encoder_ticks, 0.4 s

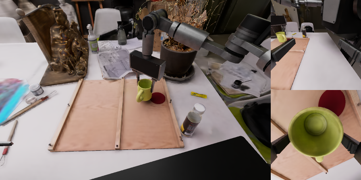R joints 1 87 13 -42 81 100 90, 593 -184 112, 0 0 -100, -78 -62 0, 79. L joints -9 0 28 -113 11 -74 -74, 301 276 246, -17 -98 -13, -99 17 0, 92. Torso joints 460. Base. Head -15 45. Camera 139 -17 573, 68 -17 -71, -25 -97 0
2060,3036,2198,1568,2966,3183,3073,79,1949,2043,2365,759,2170,1204,1209,92,460,0,0,2048,1877,2559

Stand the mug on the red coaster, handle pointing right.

2061,3030,2199,1568,2970,3186,2934,60,1962,2080,2370,708,2167,1309,1213,92,460,0,0,2049,1878,2558
